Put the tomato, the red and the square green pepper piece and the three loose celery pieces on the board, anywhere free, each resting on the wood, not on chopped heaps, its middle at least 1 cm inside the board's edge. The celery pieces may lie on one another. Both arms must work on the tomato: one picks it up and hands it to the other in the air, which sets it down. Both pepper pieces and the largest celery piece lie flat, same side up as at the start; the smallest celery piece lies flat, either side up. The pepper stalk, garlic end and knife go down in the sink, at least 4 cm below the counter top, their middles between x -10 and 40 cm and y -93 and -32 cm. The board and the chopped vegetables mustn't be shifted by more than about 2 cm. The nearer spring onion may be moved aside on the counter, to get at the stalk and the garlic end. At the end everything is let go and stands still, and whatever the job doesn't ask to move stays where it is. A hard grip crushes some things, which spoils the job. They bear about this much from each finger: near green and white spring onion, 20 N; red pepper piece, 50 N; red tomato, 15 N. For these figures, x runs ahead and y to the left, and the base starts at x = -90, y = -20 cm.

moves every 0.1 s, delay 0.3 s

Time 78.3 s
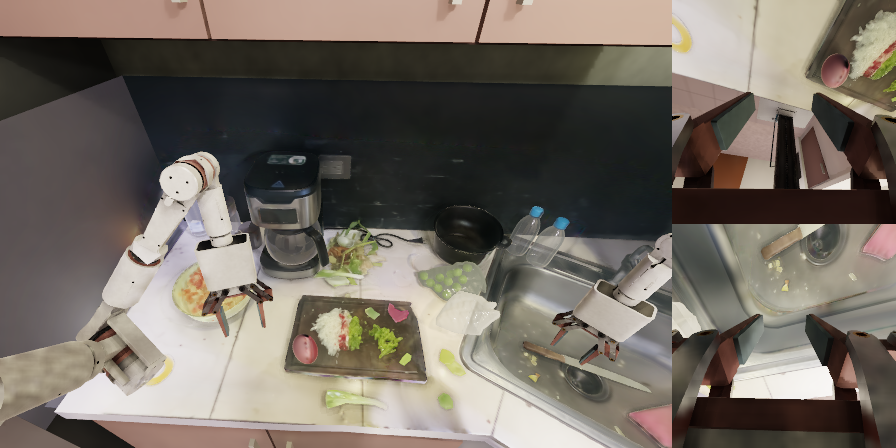C540 R630658328500600501565500424048e661625262 L457632327507597475596499527063e401618317 E500539

R495501502500497500500e498501503
R481503505500489501500e494502509
R463504508500478502500e488504518
R447505510500468502500e482504526
R436505510501461502500e478503533
R430503508501456502500e475501536
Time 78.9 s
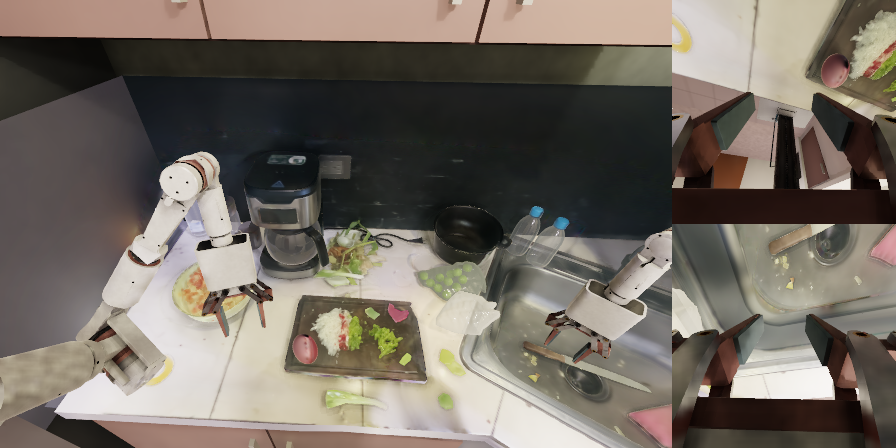C540 R625659330499600500574501433048e659625266 L457632327507597475596499527063e401618317 E500539

R429501505501454501500e472498539
R432500502502453500500e472495539
R438499498502455499500e473492537
R447499495502460498500e475490533
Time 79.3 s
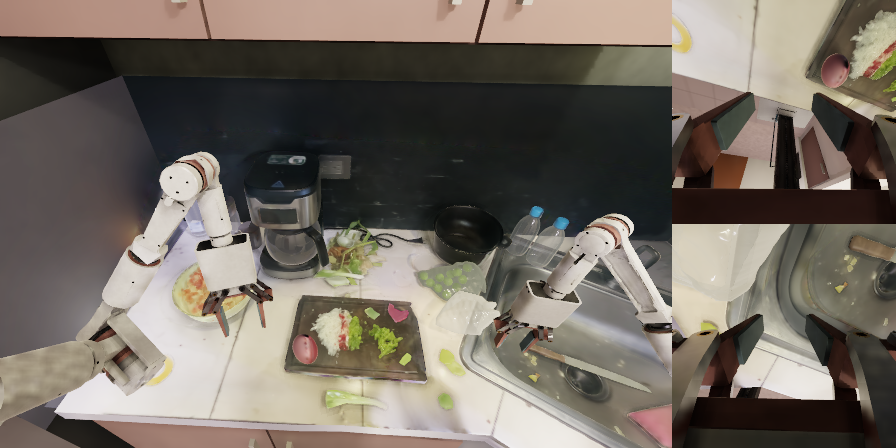C540 R597661334497600499599503489048e650626280 L457632327507597475596499527063e401618317 E500539

R458499494502466498500e479490527
R471500495501474498500e484491521
R484500497500485498500e490494513
R494500499500495499500e495498505
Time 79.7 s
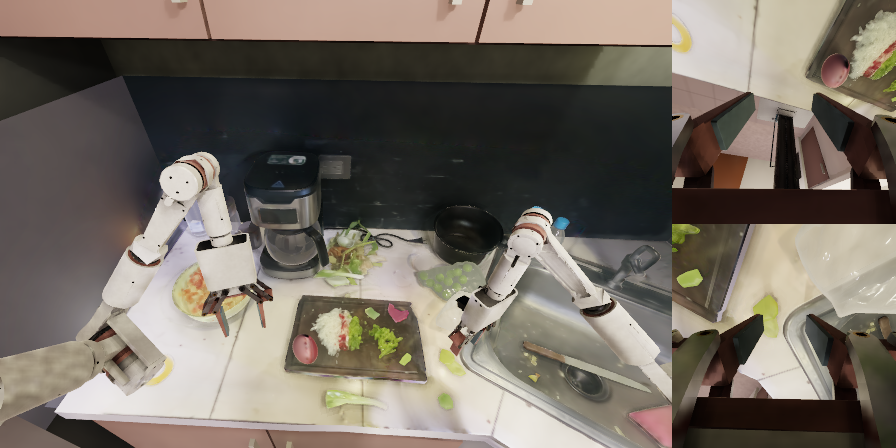C540 R572661333498600500585501552048e639623294 L457632327507597475596499527063e401618317 E500539

hold
hold
hold
hold
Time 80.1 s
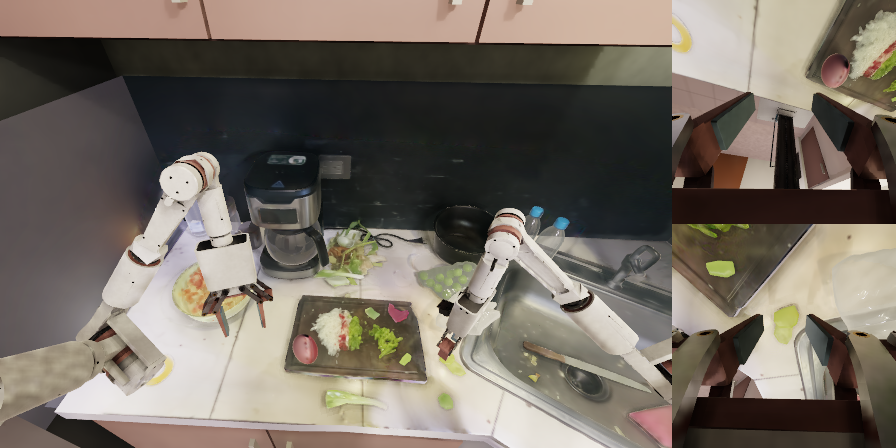C540 R566661332500600501574499568048e635621299 L457632327507597475596499527063e401618317 E500539

R500511500e502504495
R500532502e506510486
R501537500e506511485
R502519498e503506492
R501504499
hold
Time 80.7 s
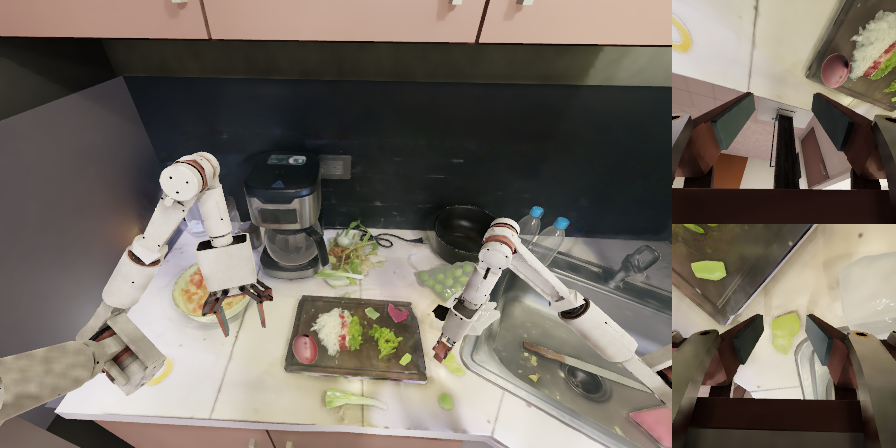C540 R565669333500600502573499568048e636623297 L457632327507597475596499527063e401618317 E500539

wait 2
R500500500500500500495
R500500500500500500495
R500500500500500500491
R500500500500500500491
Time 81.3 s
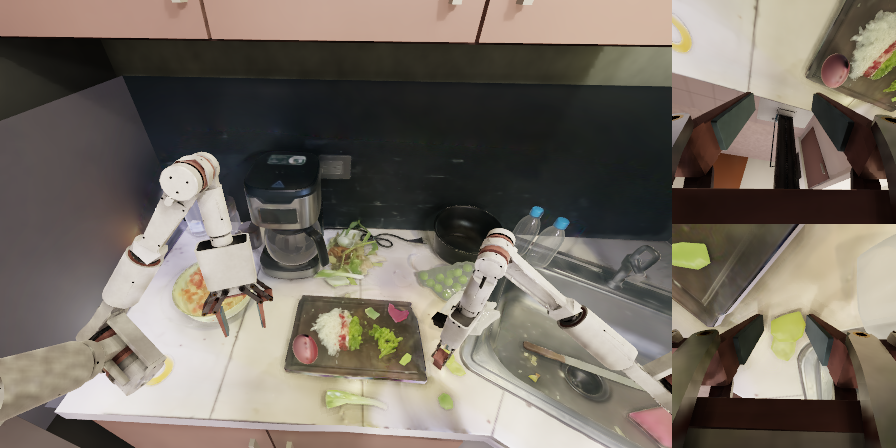C540 R565672332500600500573500568048e636624295 L457632327507597475596499527063e401618317 E500539

R500500500500500500491
R500500500500500500491
R500500500500500500491
R500500500500500500495
